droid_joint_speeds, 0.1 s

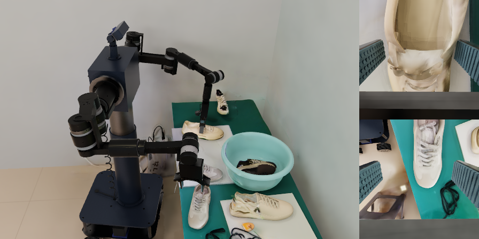R joints 6 14 -75 105 95 -83, 441 -514 199, 3 25 -97, 99 -11 0, 82. L joints 7 84 -50 91 -89 -43, 455 136 52, -9 0 -100, 0 100 0, 83. Camera 491 -1561 1277, -8 82 -56, 99 10 0

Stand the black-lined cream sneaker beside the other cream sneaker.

[0.00, 0.00, 0.00, 0.00, 0.00, 0.00, 0.00, -0.25, -0.02, -0.05, -0.18, -0.17, -0.02, 0.00]
